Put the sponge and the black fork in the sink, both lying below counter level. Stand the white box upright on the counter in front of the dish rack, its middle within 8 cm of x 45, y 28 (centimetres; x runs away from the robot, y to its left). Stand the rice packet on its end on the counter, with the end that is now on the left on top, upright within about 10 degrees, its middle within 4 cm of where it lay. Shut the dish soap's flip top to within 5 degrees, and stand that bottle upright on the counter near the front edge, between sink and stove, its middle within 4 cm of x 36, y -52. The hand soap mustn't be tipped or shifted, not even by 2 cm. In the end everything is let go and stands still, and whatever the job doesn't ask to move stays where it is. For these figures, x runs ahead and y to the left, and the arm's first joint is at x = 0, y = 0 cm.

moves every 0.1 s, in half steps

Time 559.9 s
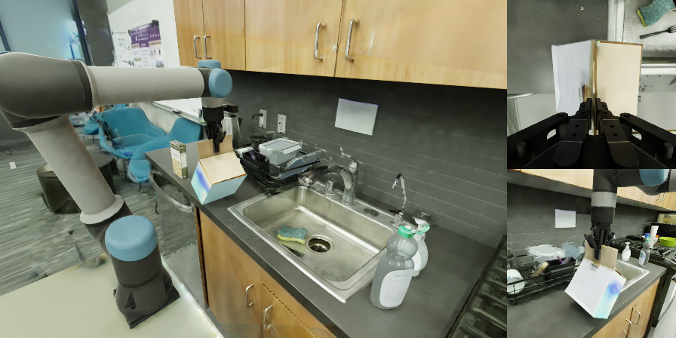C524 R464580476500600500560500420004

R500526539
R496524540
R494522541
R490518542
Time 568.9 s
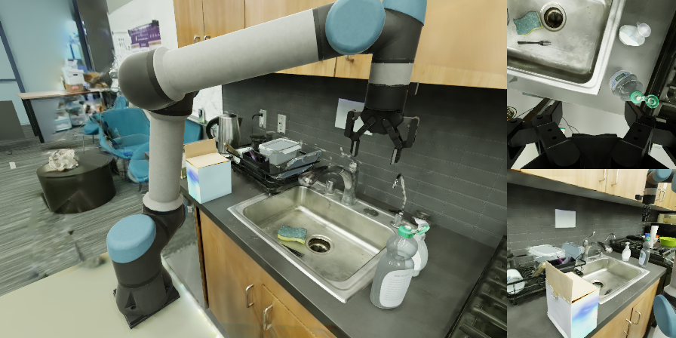C524 R570555379500600500579500438074

R621646340
R592624366
R563588404
R535552444
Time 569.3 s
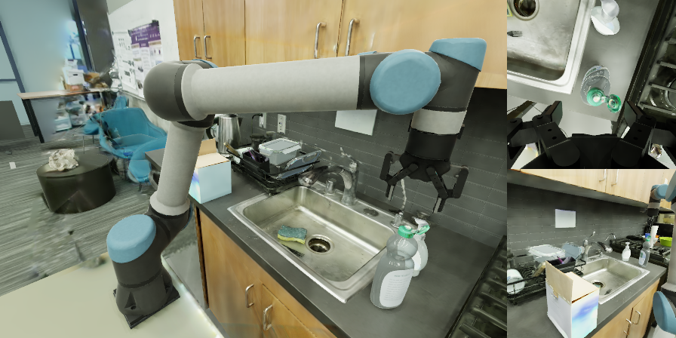C524 R582570362499600500579501439074

R513522478
hold
R494492510
R493488514
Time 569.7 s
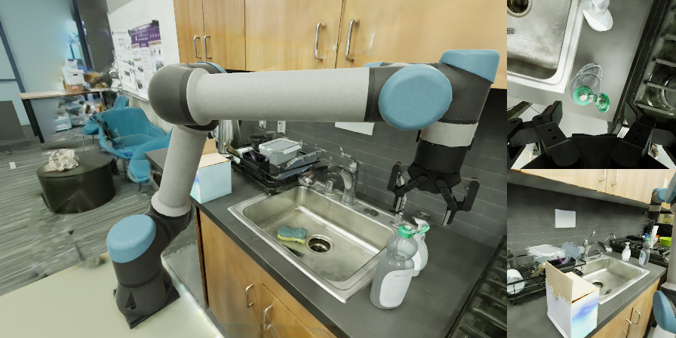C524 R585574358499600500579500439074

R493490514
R493490512
R494492510
R496494507
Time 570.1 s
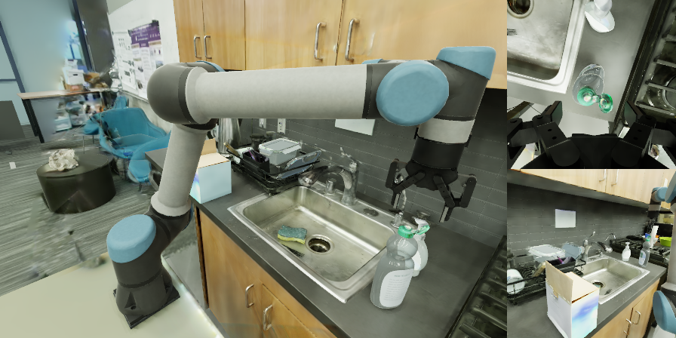C524 R584573359499600500579500439074

R497498503
hold
hold
R501502498
R501502498
R501502498
R501502498
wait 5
R501512498500504500500
R501524498500506500500
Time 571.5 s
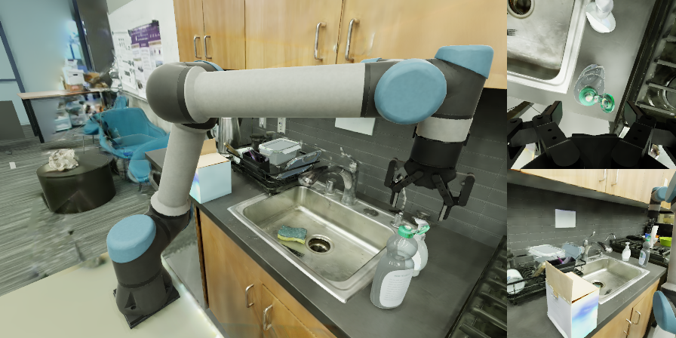C524 R584573359500600500579500439074

R501534498500508500500
R499540496500510500500
R499542496500512500500
R499542496500512500500
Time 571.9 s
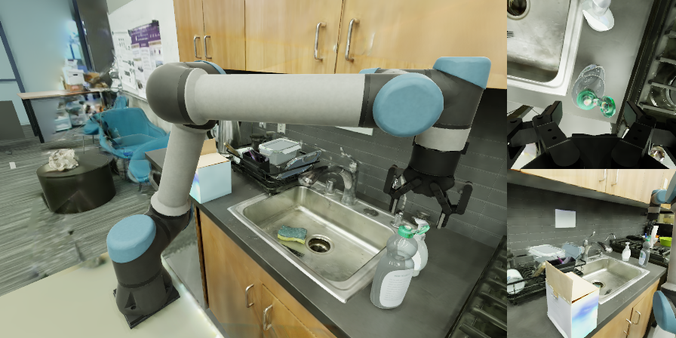C524 R584577359500600500577500436074

R500534498500510500500
R500530498500510500500
R500528498500508500500
R500528498500508500500
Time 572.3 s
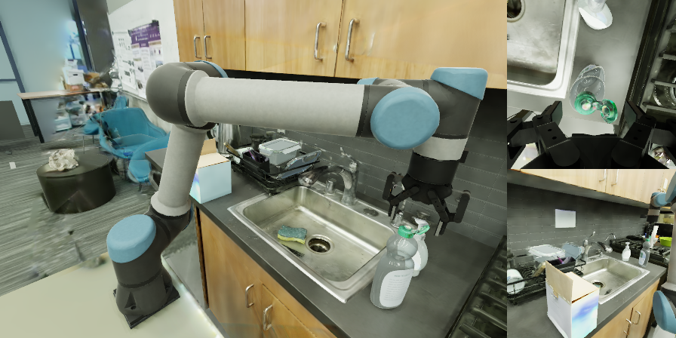C524 R584581358500600500574500433074

R500522500500506500500
R498522500500506500500
R498520500
R498516500
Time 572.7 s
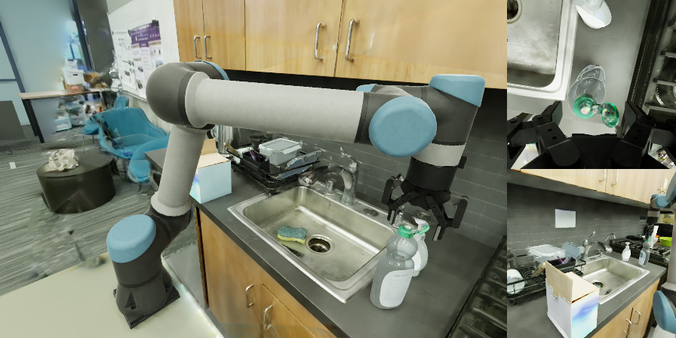C524 R584584358500600500573500431074

R498512499
R498506499
R498504500500502500482
R498500500500502500482
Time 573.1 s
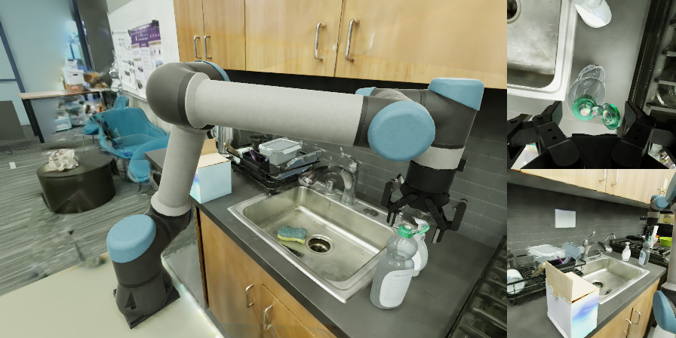C524 R584585358500600500572500431074

R495500503500502500474
R491498506500502500474
R492498508500502500485
R492496508500500500484
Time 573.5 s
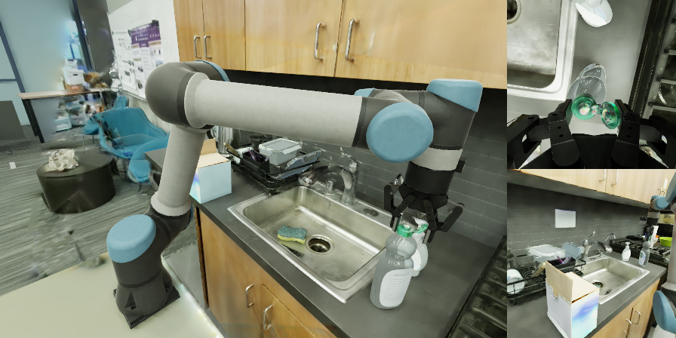C524 R583586358499600500571500430049

R492496510500500500490
R492496510500500500492
R492494510500500500484
R493494512500500498490
